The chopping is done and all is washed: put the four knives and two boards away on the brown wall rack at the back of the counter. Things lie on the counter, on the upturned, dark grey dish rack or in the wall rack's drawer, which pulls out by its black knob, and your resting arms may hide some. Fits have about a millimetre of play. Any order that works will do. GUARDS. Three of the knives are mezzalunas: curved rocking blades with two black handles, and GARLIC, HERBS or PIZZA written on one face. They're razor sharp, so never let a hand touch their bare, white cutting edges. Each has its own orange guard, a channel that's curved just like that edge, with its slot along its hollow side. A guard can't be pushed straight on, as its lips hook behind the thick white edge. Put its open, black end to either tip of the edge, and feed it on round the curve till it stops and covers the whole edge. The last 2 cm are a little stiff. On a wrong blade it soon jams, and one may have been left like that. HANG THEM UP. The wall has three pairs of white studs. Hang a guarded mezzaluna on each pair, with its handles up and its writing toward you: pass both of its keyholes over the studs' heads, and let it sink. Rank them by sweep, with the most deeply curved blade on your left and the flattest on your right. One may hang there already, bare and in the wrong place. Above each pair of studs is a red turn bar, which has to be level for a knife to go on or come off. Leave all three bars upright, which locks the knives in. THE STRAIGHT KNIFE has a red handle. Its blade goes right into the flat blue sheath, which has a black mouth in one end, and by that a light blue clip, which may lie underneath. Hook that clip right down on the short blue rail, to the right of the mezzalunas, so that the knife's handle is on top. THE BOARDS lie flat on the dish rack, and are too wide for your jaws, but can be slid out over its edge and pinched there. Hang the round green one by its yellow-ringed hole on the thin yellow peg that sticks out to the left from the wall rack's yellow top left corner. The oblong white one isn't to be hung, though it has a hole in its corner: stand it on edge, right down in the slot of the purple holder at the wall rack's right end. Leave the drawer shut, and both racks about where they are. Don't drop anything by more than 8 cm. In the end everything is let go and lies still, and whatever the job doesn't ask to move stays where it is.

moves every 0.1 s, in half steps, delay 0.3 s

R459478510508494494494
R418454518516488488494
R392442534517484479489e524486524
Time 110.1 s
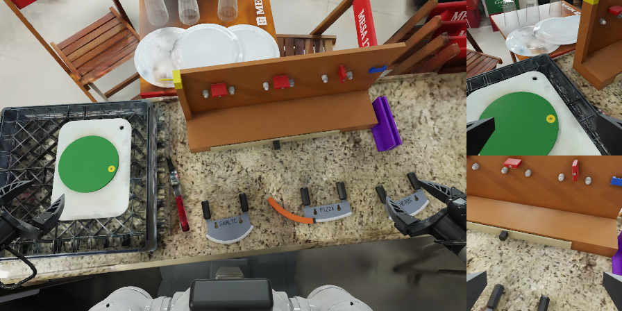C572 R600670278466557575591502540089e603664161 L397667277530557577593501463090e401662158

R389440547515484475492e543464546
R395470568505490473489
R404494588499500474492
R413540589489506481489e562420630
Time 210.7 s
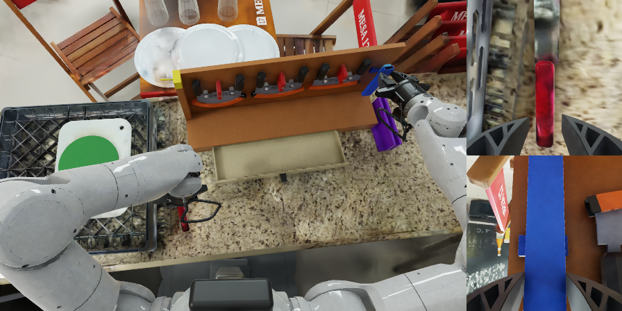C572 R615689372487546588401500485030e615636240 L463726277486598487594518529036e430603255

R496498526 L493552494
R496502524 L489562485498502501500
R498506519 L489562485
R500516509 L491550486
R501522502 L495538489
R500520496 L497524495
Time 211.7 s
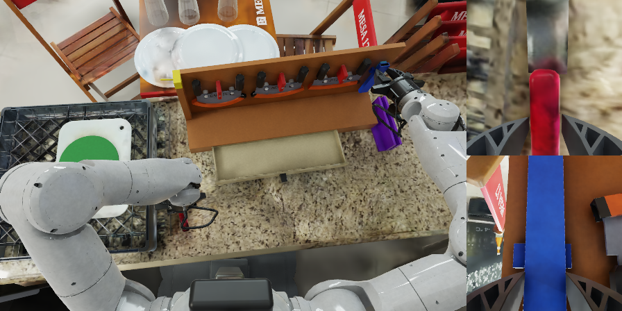C572 R614692377486546588401500485030e612637245 L461743275485598487594518528036e432611263

R504532498 L501500502500500500464
R503520497 L501498502500500500475
R501508497 L501498502500500500475
R501506497 L500500500500500500475
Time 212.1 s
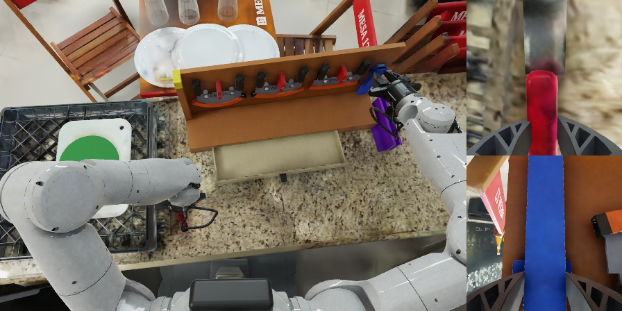C572 R614695376486545588401500485030e613638245 L460744275485598487594518528025e433611264

R501506497
R501506497
R501506497
R501506497
R501506497
R501504497
R501504497
R502504499
R502504499
R501504497
R502504499
R502504499
R502504499
R502504499499500498514 L521472502
R502504499499500498515 L541444503
R502500495500500500512 L569442512505476497490
R499488494 L588452514507452497490
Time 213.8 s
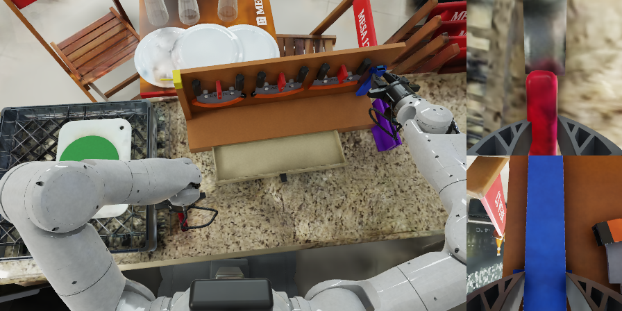C572 R614697376487545588401500485030e612639246 L461743275485598487594518528025e433611264

R488496450496488495500 L587472513507436497490
R476504410491478491500 L581488513507428497490
R455514393487472491500 L575504510505424496490
R432522390484466490500 L574512508502424495490
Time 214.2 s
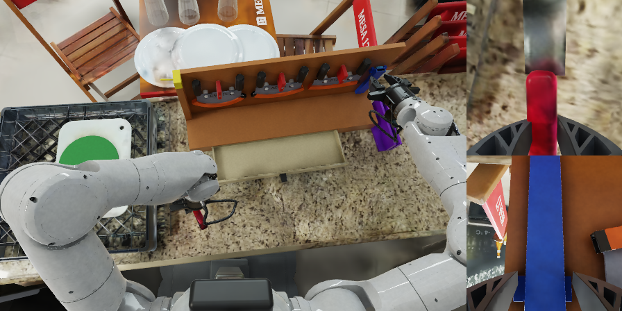C572 R615698375487546588401500485043e613639245 L473733275489598486587517546025e436607261

R421522395486468489500 L571528507500428496490
R417526397488474492500 L571542507498432496490
R414528399491470484490 L548552500497462497490
R416534398495466474490 L528554498497490499490e531540530
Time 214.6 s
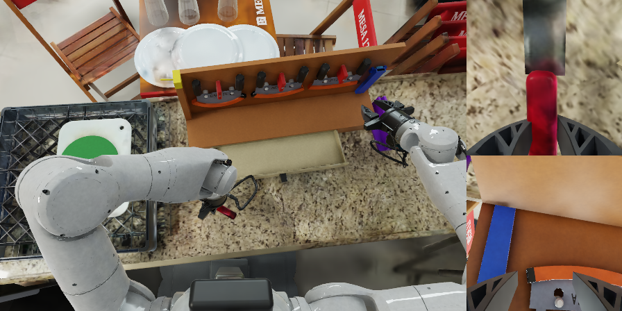C572 R606703353474558577407507464043e620640228 L489733278500599486548512587025e439610264

R419538401499460461486 L513534499e525520515
R416542400500452452491 L503512501
R414540405503446448487
R416542409504442446490
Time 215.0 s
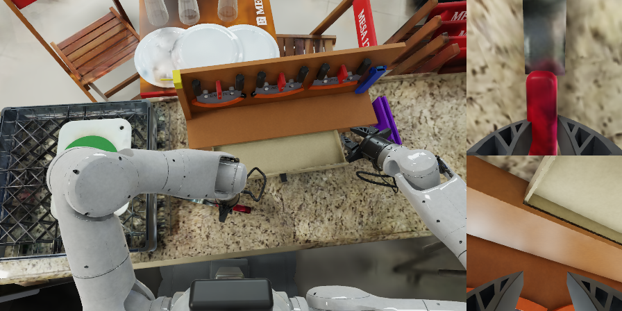C572 R587712329467569565421518441032e619632217 L500742279506599486520512597025e443619272

R416546413504440447487e456440538
R416542422505438449491e454446552
R412548424505436449491
R406552429506434451495
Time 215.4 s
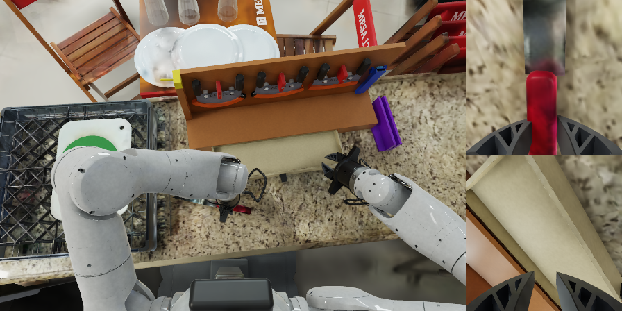C572 R571721310473580554462543418016e612620219 L500743278506599486520513597025e444620272

R404562454506454466495
R409568478511472482500
R437540520506486495500
R463512554e470510554
